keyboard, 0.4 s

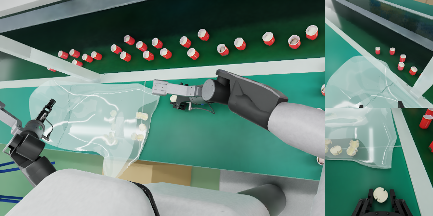R -432 853 234, -79 59 16, 20 0 98, 32. L -858 661 198, -52 64 57, 74 0 67, 70. Camera 866, -48 85 20, 87 49 0

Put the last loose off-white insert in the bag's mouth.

R> r1 s1 x17
